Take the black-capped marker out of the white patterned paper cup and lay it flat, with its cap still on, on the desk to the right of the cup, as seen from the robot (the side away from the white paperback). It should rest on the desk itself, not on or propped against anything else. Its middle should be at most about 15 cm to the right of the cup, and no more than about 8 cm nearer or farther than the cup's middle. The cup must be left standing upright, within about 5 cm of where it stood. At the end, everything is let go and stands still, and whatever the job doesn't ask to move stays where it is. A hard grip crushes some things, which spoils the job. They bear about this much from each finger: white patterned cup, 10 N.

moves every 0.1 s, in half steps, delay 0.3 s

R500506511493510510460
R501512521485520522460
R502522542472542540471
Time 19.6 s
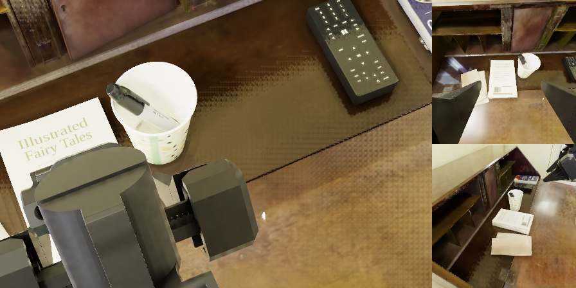C566 R476632296468566568591503540087

R501528557462554553493
R502530569456564561508
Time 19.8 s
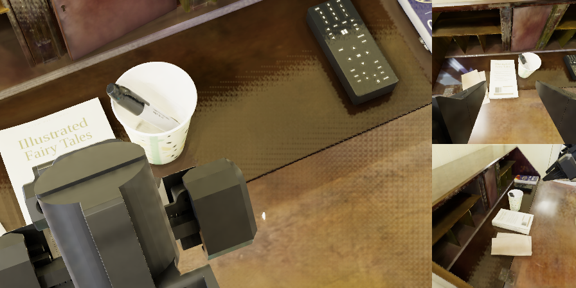C566 R476632298468567567593508537061

R502532575454568562500
R502532578453570561500
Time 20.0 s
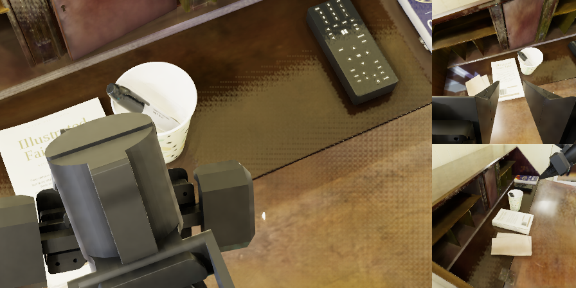C566 R476634303468569565595525520039

R503532579452572559500
R503532574452572557500
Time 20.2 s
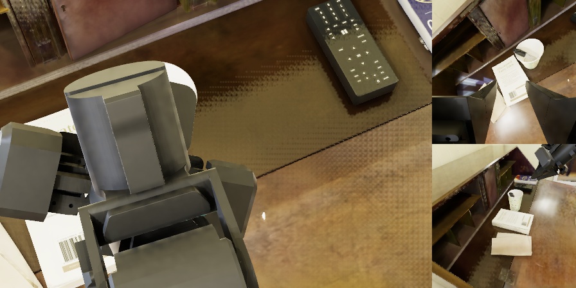C566 R476637311468572561589545493042

R502532569452572557500
R500536564450574555500
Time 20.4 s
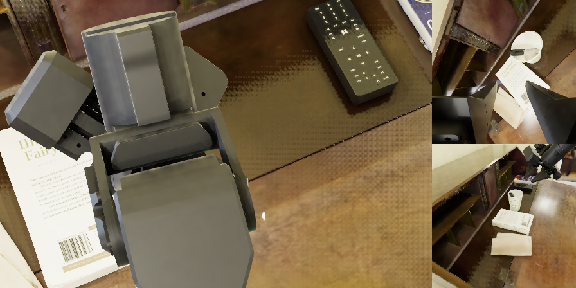C566 R477641319468576557572558463042

R497538558449574554500
R492540546448572549500
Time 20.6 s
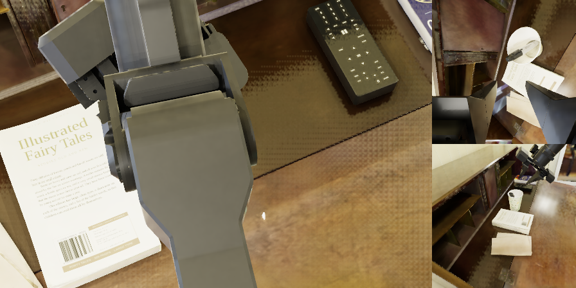C566 R478644327468579552548561437042

R490540536449568545500
R494530522461552534500
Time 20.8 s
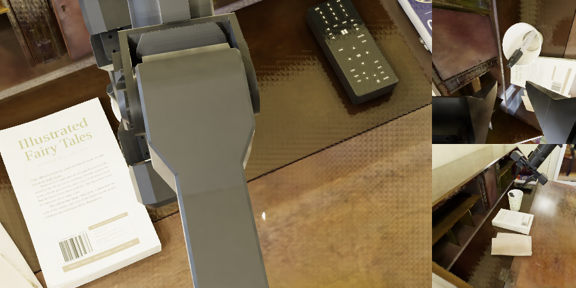C566 R479648334466581547518555418042

R495524513471536525500
R497510506486518511500
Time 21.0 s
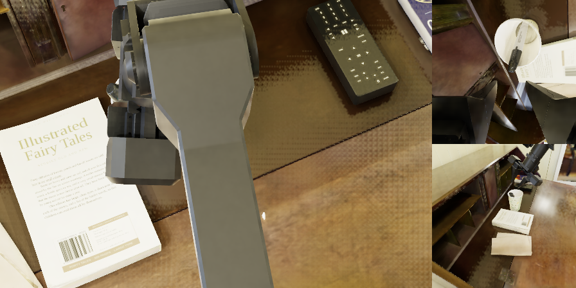C566 R479653339464584541488539409042

R500504503494506503500
hold
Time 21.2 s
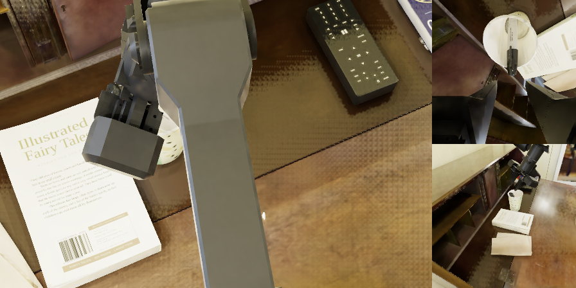C566 R478656340461585536469525408042

hold
hold
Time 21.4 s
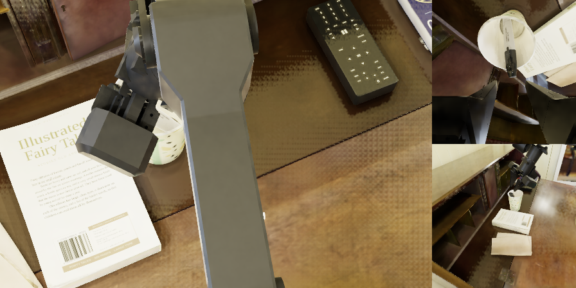C566 R478658341461585535463520409042

hold
R494512503501496499495
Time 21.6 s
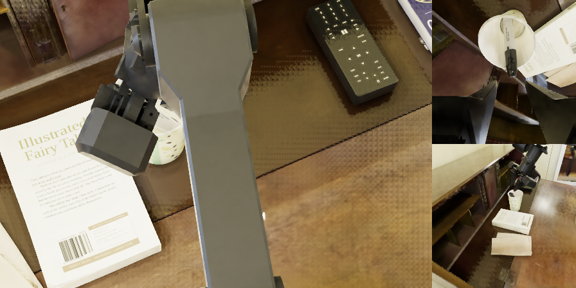C566 R478657341461585534463520409042

R490524507501492499495
R488538508499486499493
R488540511497484497500
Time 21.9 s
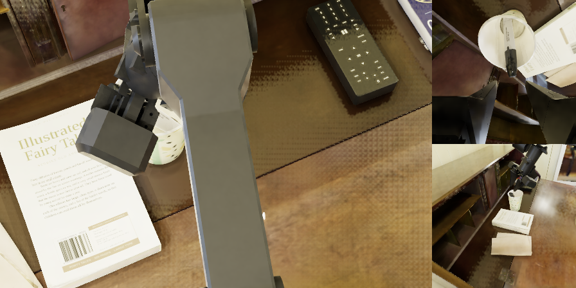C566 R478658341461585534464520409041

R491528508497490500500
R493516504500494500500
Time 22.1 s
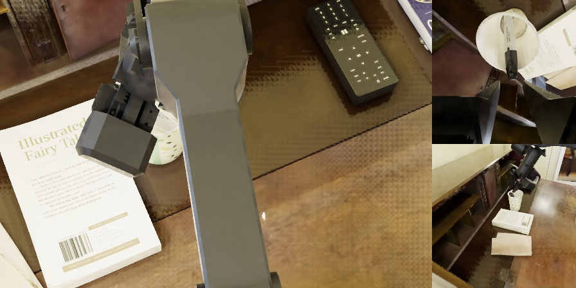C566 R477661342460585533467520408035

R499506501500498500490
R500504500500498500495
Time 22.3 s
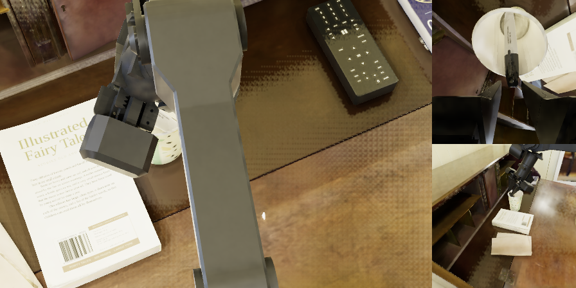C566 R476665343459586530472520406030

R501500501500500500490
R500502500499500499490
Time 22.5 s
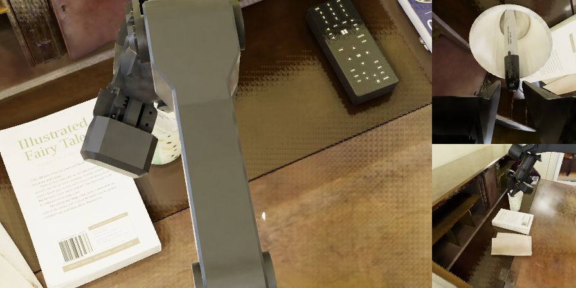C566 R475666343458586529473519406028

R500500500500500500490
R500500500500500500490
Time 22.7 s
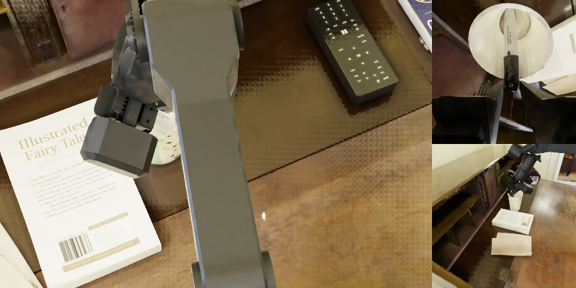C566 R475666343458586529474519405023

R500500500500500500495
R499498501500500500495
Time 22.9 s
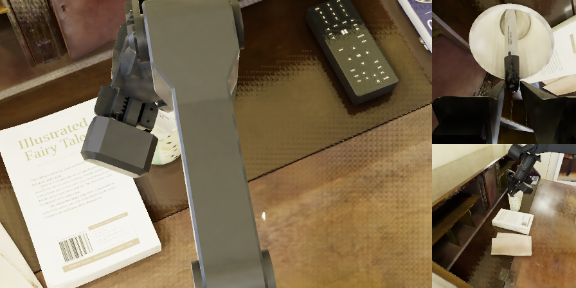C566 R475666343458586529474519405021

R500500500500500500495
R501500499500500500505
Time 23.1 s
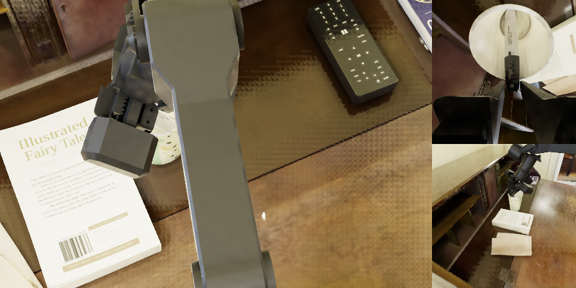C566 R475666343458586529474519405020

hold
R499494499
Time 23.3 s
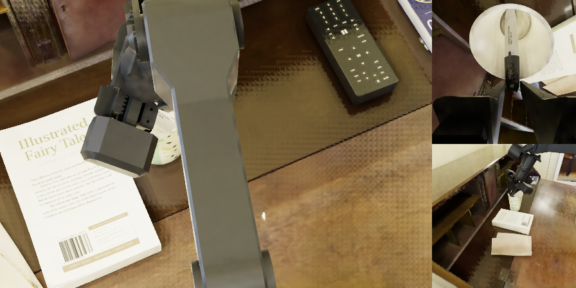C566 R475666343458586529474519405020

R496486496501496499500
R489460480516480493500
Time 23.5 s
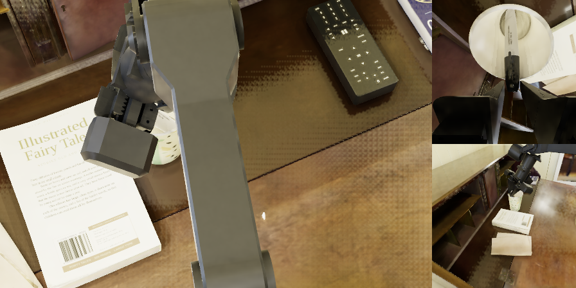C566 R475666343458586529474519405020

R483438464526466487500
R484432436540446476500
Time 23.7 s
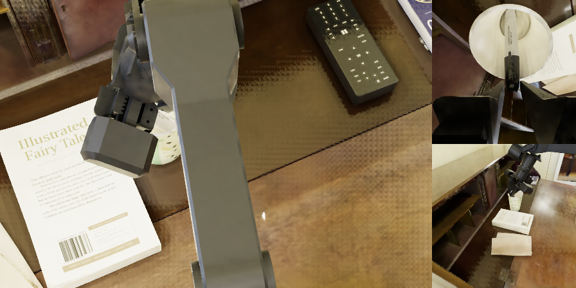C566 R475665343458586529474519405020

R487436416549430468500
R503460415549428462500
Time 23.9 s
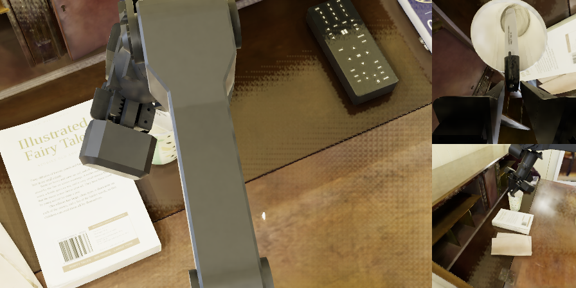C566 R474661341458585530482525405020

R515472423546432462500
R521488447535452470500
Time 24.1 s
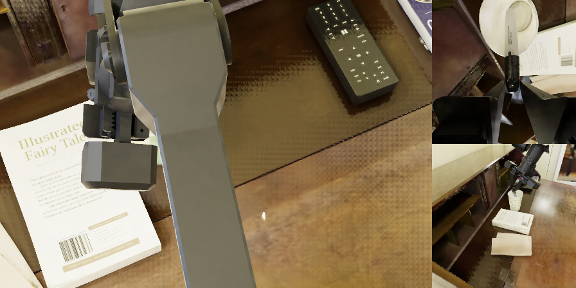C566 R471653334459584534504539408020

R518494467525468480500
R509498486512486492500
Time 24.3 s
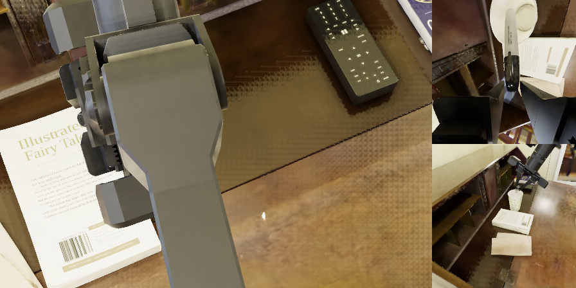C566 R471649325459583538532552421020

R503498494504494496500
hold
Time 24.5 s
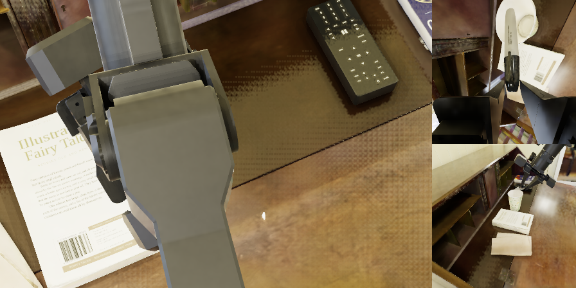C566 R472647320461582541549556434020

hold
hold
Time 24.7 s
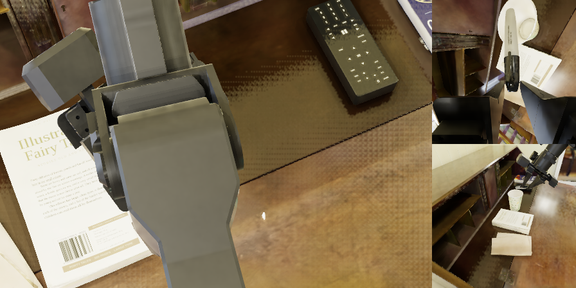C566 R473647319461582542554557438020

hold
R521508505507492490500
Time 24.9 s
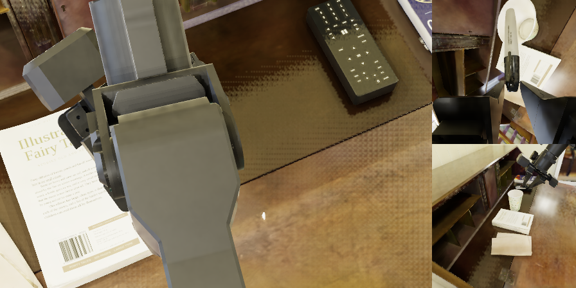C566 R473647319461582542554557438020

R542516510515482481500
R579536517527464461500
R601550523536450447500
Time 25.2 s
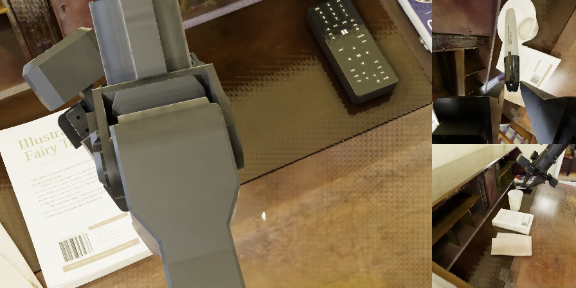C566 R473647319461582542555557439020

R610574526536442436500
R604586529533440433500
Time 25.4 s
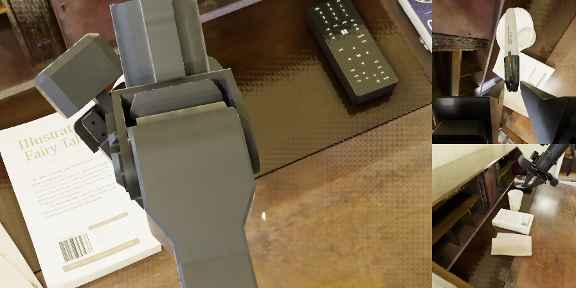C566 R478649320464582544564556448020

R588602530524446438500
R573612530517452445500
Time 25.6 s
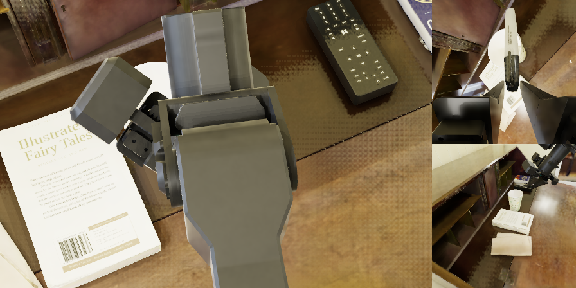C566 R488655321471583548582547468020

R550618527511468462500
R532620525506478475500
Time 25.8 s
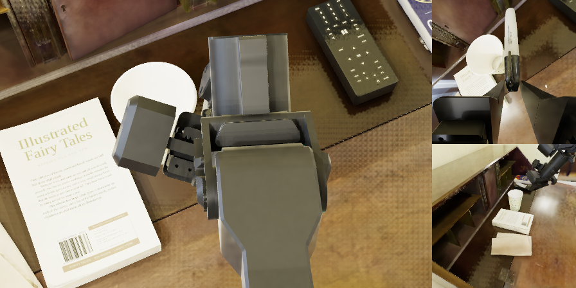C566 R498665323479583552595530491020

R515592519503490489500
R507566513502496496500
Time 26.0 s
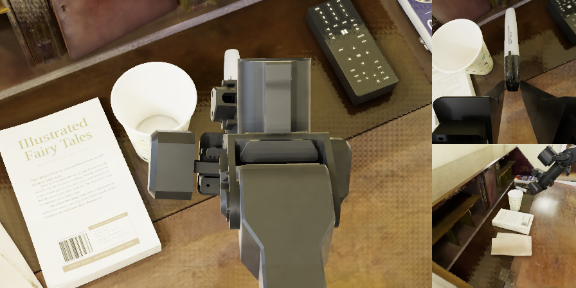C566 R504677326485583554599514507020

R501534507
R498524504
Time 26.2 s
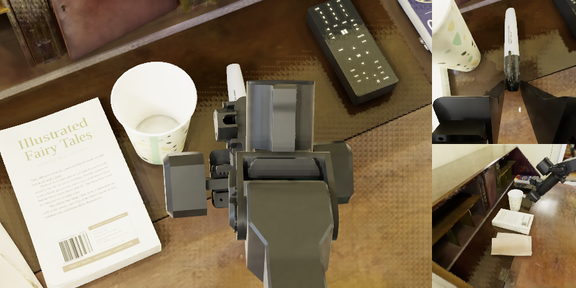C566 R507689327487583554599507514020

R500508503
R500506500
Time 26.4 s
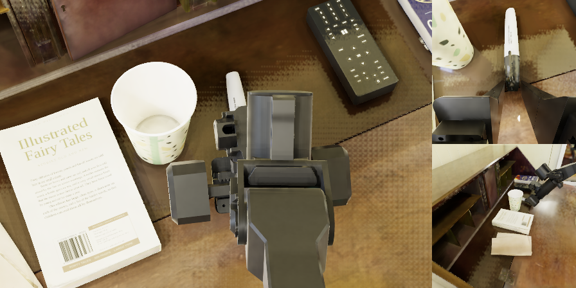C566 R507694328487583554599505515020

R500506500
R500506500
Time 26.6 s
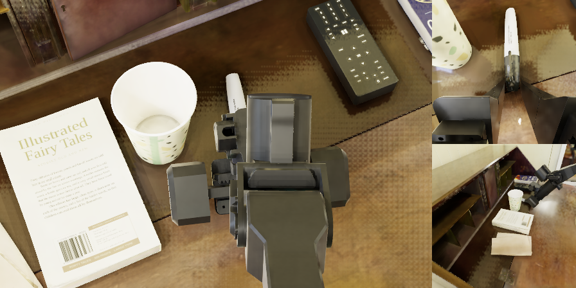C566 R507695329487583555599505515020

R500506500
R500506500
R500506500
R500506500
R500506500
R500506500
R500506500
R500506500
R500506500
R500506500499500499514
R500504500499500499506
R499504501499500501512
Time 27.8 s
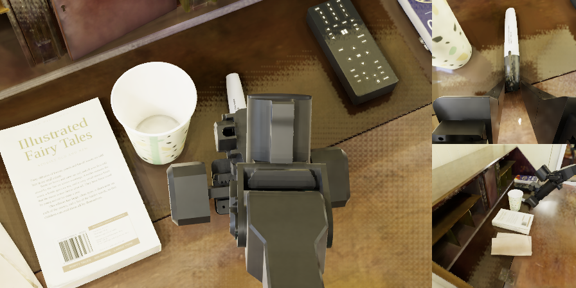C566 R507695329487583555599505515020

R501506501499500501505
R501482499499500501509
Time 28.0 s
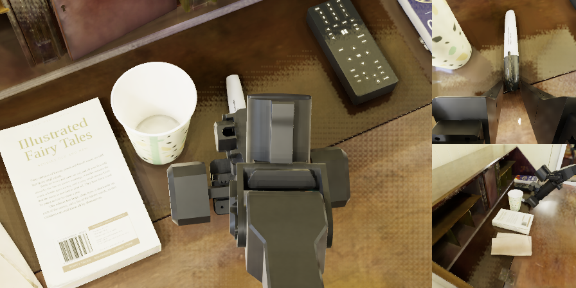C566 R507695329487583555599505515027

R507462496
R508424485
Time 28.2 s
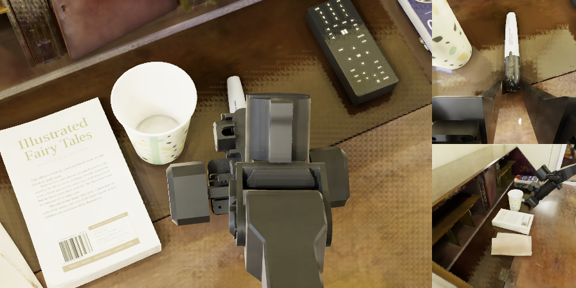C566 R507695329487583555599505515027

R506392475
R505406476501502499500
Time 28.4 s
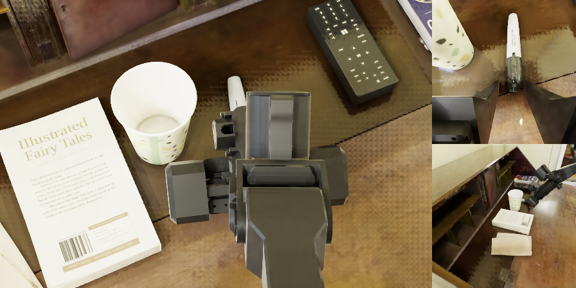C566 R507693329487583554599506515036

R505434479
R503470489
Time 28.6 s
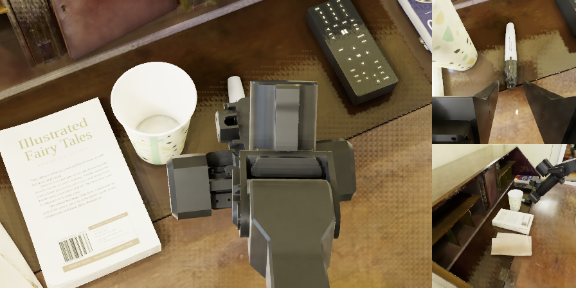C566 R507685327487583554599506515036

R502490496
hold
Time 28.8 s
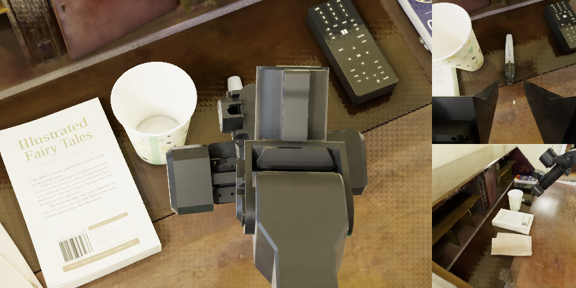C566 R508676325487583554599505515036

hold
hold
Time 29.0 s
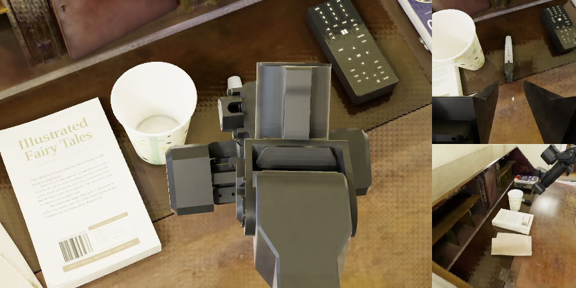C566 R508673324488583554599505514036

hold
hold
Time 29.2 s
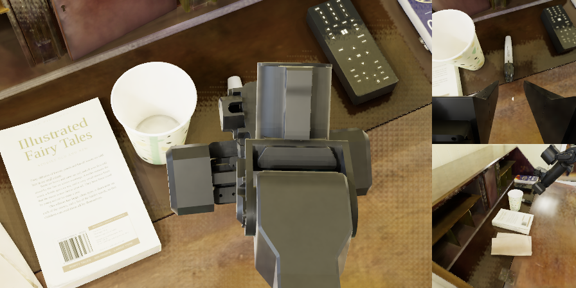C566 R508673324488583554599505514036

hold
hold
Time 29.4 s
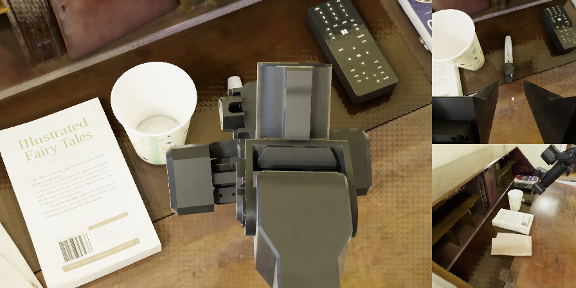C566 R508673324488583554599505514036

hold
hold
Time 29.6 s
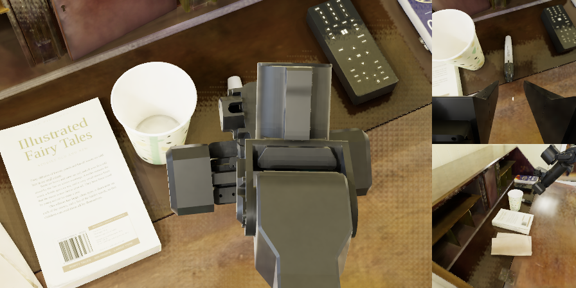C566 R508673324488583554599505514036

hold
hold
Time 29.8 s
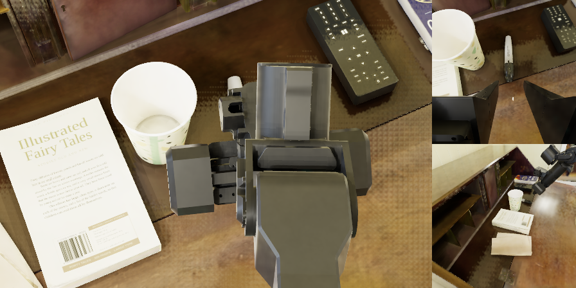C566 R508673324488583554599505514036

hold
hold
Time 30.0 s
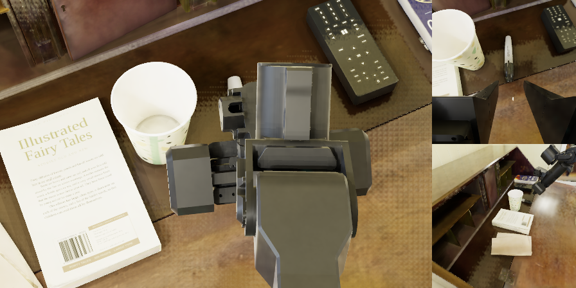C566 R508673324488583554599505514036

done
